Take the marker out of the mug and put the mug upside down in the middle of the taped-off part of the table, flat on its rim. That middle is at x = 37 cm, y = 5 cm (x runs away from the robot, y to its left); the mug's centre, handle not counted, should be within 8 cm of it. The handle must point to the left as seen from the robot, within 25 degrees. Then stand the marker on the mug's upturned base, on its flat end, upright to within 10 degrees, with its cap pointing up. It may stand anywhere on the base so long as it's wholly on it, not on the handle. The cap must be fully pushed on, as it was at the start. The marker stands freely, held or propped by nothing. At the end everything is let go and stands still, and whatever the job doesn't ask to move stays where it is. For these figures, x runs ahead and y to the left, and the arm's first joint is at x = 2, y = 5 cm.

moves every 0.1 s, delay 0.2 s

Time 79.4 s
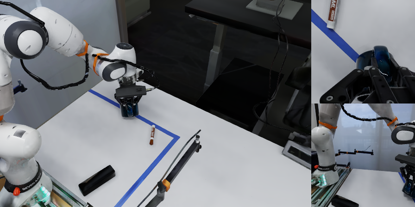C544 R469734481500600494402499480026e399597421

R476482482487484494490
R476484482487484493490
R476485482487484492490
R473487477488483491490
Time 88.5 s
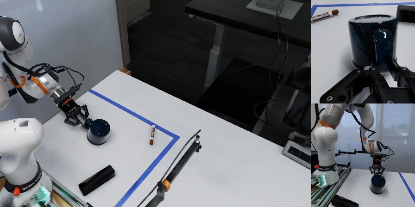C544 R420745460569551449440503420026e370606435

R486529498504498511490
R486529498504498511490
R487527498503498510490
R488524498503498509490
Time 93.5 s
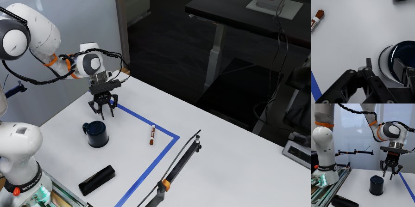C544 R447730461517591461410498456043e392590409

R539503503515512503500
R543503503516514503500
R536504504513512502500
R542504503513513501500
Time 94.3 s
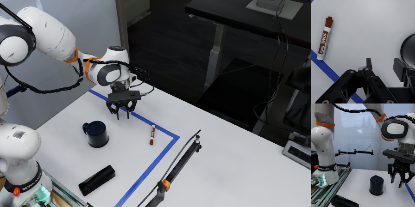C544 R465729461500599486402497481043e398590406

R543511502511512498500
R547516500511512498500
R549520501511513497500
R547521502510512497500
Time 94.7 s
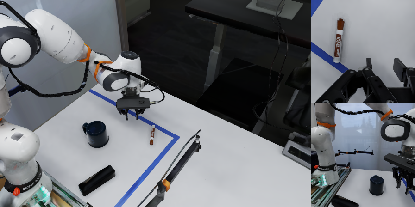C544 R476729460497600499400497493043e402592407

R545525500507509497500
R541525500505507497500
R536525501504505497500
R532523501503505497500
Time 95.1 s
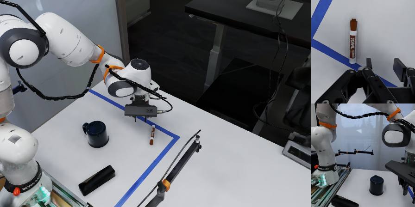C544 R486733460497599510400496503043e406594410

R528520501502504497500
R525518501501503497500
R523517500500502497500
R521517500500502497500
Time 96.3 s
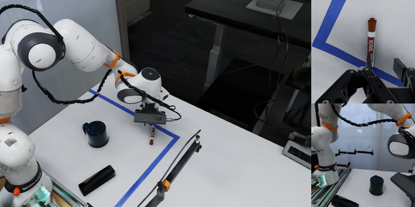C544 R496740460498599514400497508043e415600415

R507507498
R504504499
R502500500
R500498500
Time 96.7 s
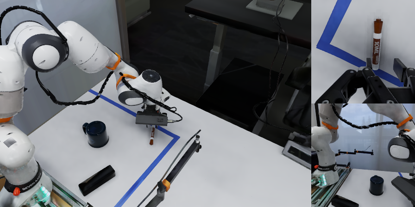C544 R498743460500599514400499509043e417602416

R499497500
R499498500
R498498499
R498498499
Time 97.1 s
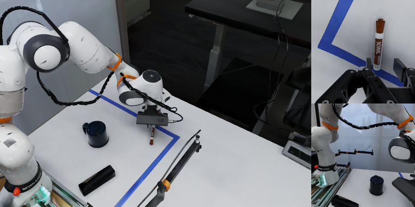C544 R499743460501599514400499509043e417602416

R498498499
R498498499
R498498499
R498498499
R498510502
R497521504500499501500
R498521503
R500528504
R503529504
R504529506
R505528506
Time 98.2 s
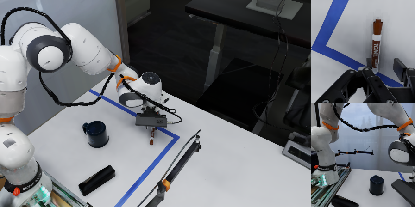C544 R497747461499599513400498508043e418604418

R506523506
R507520506
R507518505
R507517505
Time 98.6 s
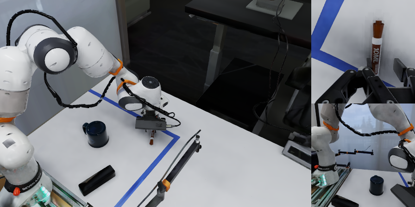C544 R497753461499599513400498508043e421607420

R506517505
R506517505
R505515505
R505513504
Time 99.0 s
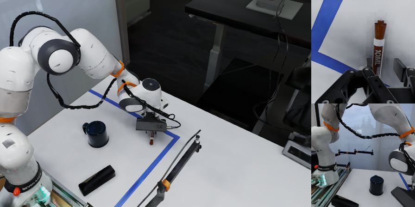C544 R497756462499599513400498508043e422609421

R505510503
R505508503
R505507503
R505507503
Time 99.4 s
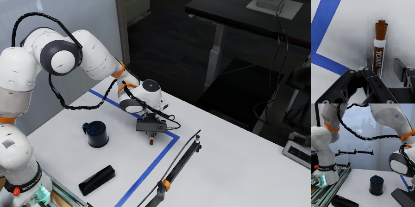C544 R497757462499599513400498508043e423610422

R504507502
R503506502
R502504501
hold
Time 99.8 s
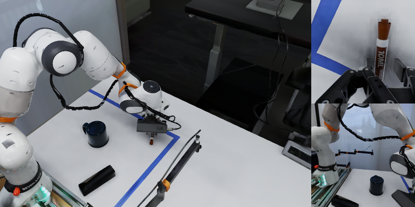C544 R498759463500599514400499508043e424611423

hold
R500498500
R499498500
R499498500
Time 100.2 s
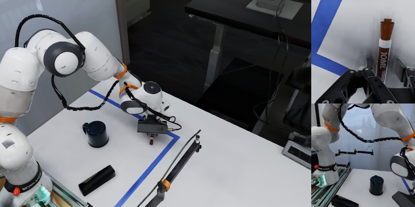C544 R499760463500599514400499508043e424612423

R499498499
R499498499
R499498499
R499498499
R499498500
R499498500500500500460
R499498500500500500460
R499498500500500500461
R499498500500500500471
R498499499500500500480
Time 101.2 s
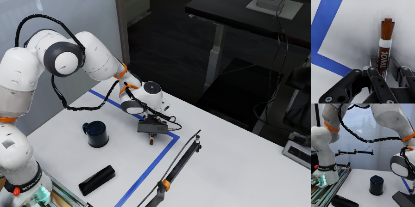C544 R499760463500599514400499508025e424612423

R498499499500500500484
R498500499500500500484
R498500499500500500484
R498500499
R498500499
R498500499
hold
R499487500
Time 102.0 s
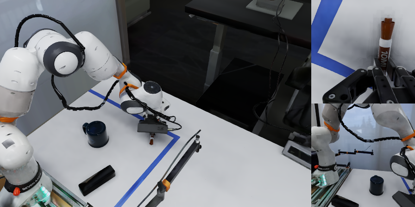C544 R499759463500599514400499508017e424612423

R500475500
R497457499496500500490
R492443496490500501490
R482442495483501503490
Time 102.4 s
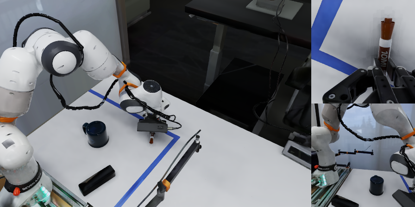C544 R499756463501599515400500508017e422610422

R474446495478501503490
R471455493475502503490
R472463491473502503490
R476467489471503502490
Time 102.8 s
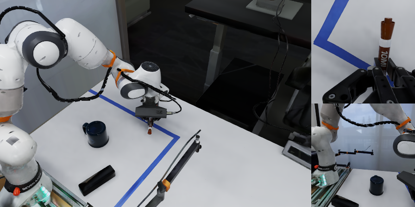C544 R495740463499600500400499506017e413603420

R482467489470503501490
R484467490470503500490
R485466491470503499490
R484469492470502498490
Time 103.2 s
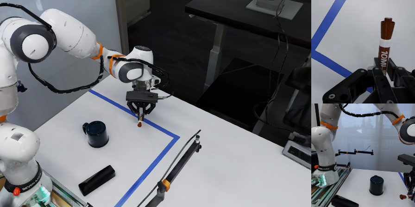C544 R484730461495597475400496506017e406600421

R484472492469502498490
R482477492468502497490
R481480493468502497490
R480484494468501496490
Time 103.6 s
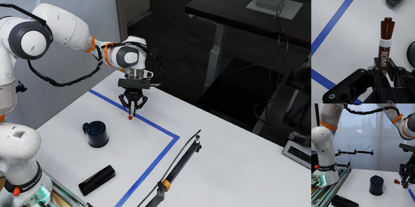C544 R474722459491587452400494507017e402601425

R479486495468501496490
R478489496468500496490
R476491497468500496490
R476491498468500496490
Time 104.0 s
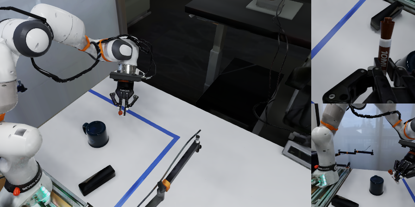C544 R463718455490571430401493508017e398606432

R475491499468500496490e495544539
R475491500468500495490e495546538
R474491501468499495490
R471491501470499495490
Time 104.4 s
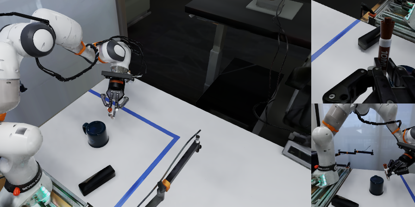C544 R451717453488549414401492509017e395614441

R467492501473498495490
R475492503479498494490
R477498504484499493490
R480502504489499493490
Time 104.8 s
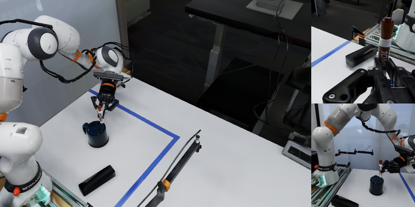C544 R439716450489526404401492510017e393622448

R486502505492500493490
R490507505494501494490
R494510504495501494490
R497508504495501494490
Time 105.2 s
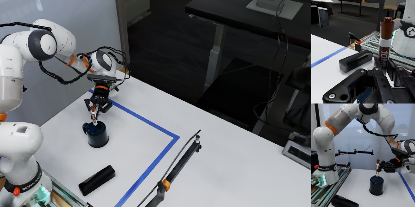C544 R433718450491518402401494508017e390626451

R500509504496501494490
R502510506496501494490
R503508507497501493490
R504509508498500493490
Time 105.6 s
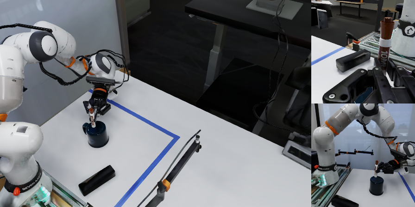C544 R431721449490516402401493509017e389628452

R504510508498500493490
R504510508498500494490
R504511508498500494490
R505513508498500494490
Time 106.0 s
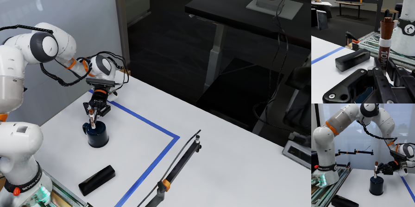C544 R431723449490515402401494509017e389629453

R505512508499500493490
R505510508499500493490
R505507508499500494490
R505505508499500494490
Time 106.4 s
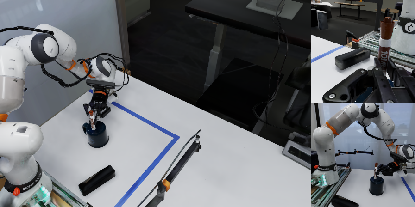C544 R430725449490515402401494509017e389631453

R505504508499500494490
R505504508499500494490
R505504507499500495490
R504502504498501496490
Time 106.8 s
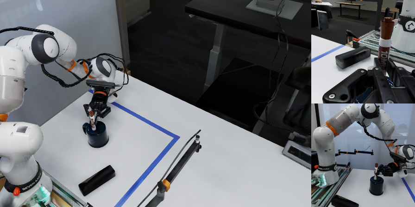C544 R431726450491515402401495509017e389631454

R503502503
R503502502
R502502501
R501502500
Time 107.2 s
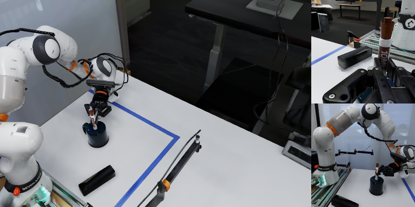C544 R431726451491514401400499509017e390633454

R501502500
R501502500
R501502500
R501502500
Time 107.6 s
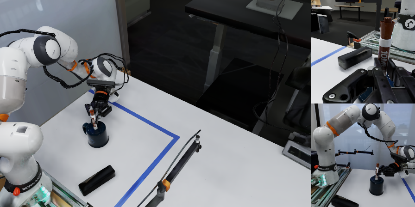C544 R432726451490513401400500510017e390634455

R500502499
R500502499
hold
hold
R500501499
R500500499
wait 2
R500500499501499501518
R500500499501499501518
R500500499501499501518
R498495498499500501509
R498492498
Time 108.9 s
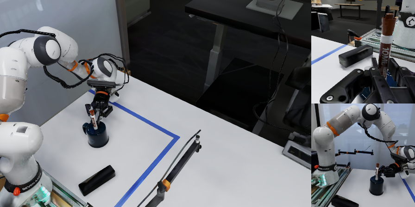C544 R432728452491515402400500509030e390634455

R498492499
R498492499
R498492499
R498492499
R498493499
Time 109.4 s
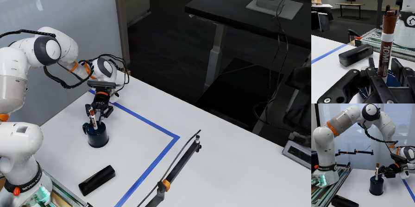C544 R432728451491515402400500509035e390635455

R498494499
R500492510500500500508
R502490521500500500508
R502492521500499500507
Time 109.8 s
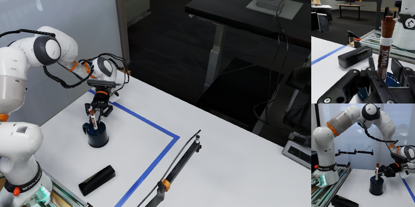C544 R432726452490514401400499510036e390634455

R504486527500499499507
R505481531500499499507
R506479531499499500507
R508481529
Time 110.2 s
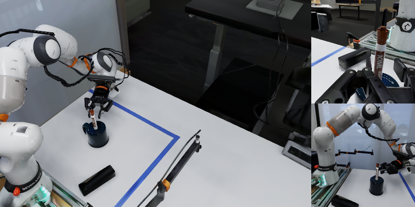C544 R431721457490515402401499510047e390634455

R509490520
R509500512
R509506506
R508508504
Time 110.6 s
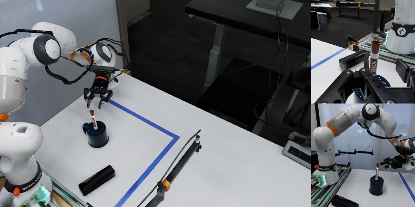C544 R431714463490516402401498510050e390634455

R508508503
R508507504
R507506504
R504504503
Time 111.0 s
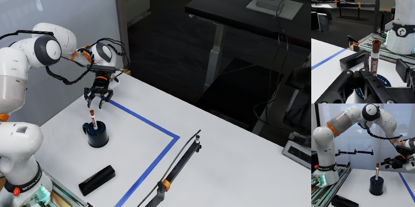C544 R432714464490515402400498510050e390635455

R502502503
hold
hold
hold
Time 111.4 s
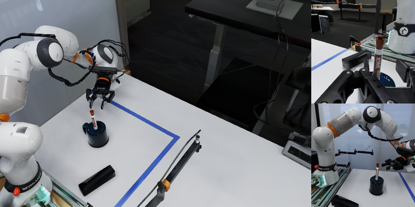C544 R433716465491513401400499509050e391638456

hold
R499499498
R499499498
R499499498
R499499498
R499499498
R499499498
R499499498
R499499498
R499499498
R499499498
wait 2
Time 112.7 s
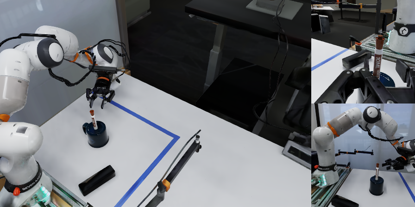C544 R433715465491513401400499509050e391639456

hold
hold
R500502500
R500502501
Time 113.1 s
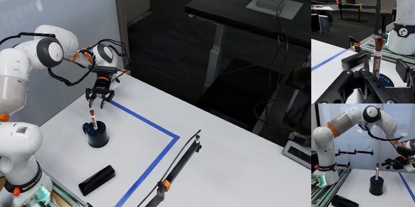C544 R433715464490513401400498509050e391638456

done
